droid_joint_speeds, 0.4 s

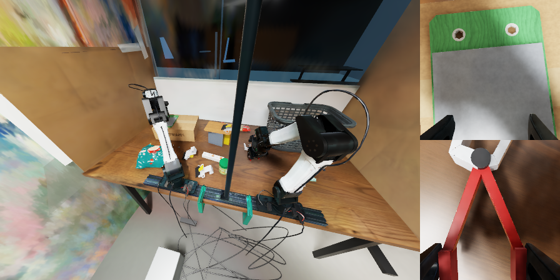R joints 19 87 37 -13 2 -3, 302 -152 46, 44 10 -89, 37 -93 8, 68. L joints 39 134 130 -61 18 33, 461 553 161, 50 1 -87, 1 -100 -1, 61. Camera -296 9 621, 76 17 -63, 22 -98 0

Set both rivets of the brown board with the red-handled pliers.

[-0.01, 0.09, -0.05, 0.11, -0.03, 0.03, 0.39, 0.00, 0.00, -0.01, 0.00, -0.01, 0.00, 0.45]
